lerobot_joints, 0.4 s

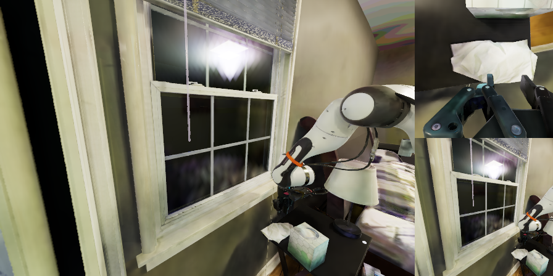R joints -34 21 0 -133 2 154 -14, 428 -290 132, -1 1 -100, 38 93 1, 44. Camera 217 514 706, 70 -69 -20, -70 -71 0
{"j1.pos": -33.9, "j2.pos": 21.0, "j3.pos": 0.1, "j4.pos": -133.1, "j5.pos": 2.1, "j6.pos": 154.0, "j7.pos": -14.1, "grip.pos": 50}

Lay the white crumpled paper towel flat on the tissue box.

{"j1.pos": -34.4, "j2.pos": 26.3, "j3.pos": 0.3, "j4.pos": -130.5, "j5.pos": 1.8, "j6.pos": 157.2, "j7.pos": -15.7, "grip.pos": 51}
